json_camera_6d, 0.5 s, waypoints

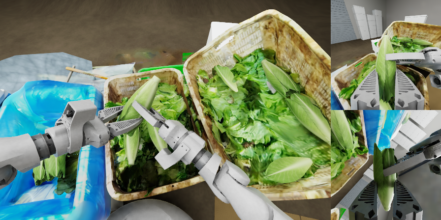R -79 -12 513, -71 -59 38, -40 -11 -91, 61. L -115 16 519, 61 -25 76, 71 59 -38, 62. Camera 1046, 1 -55 -84
{"right": {"position": [-0.079, -0.012, 0.513], "rotation": [-0.581, 0.800, 0.152, -0.397, -0.115, -0.911], "gripper": 0.061}, "left": {"position": [-0.115, 0.016, 0.519], "rotation": [0.348, -0.772, -0.532, 0.715, 0.586, -0.382], "gripper": 0.062}}

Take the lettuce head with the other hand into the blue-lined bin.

{"right": {"position": [-0.080, -0.011, 0.512], "rotation": [-0.578, 0.802, 0.151, -0.395, -0.113, -0.912], "gripper": 0.058}, "left": {"position": [-0.112, 0.013, 0.519], "rotation": [0.338, -0.778, -0.530, 0.699, 0.585, -0.412], "gripper": 0.056}}
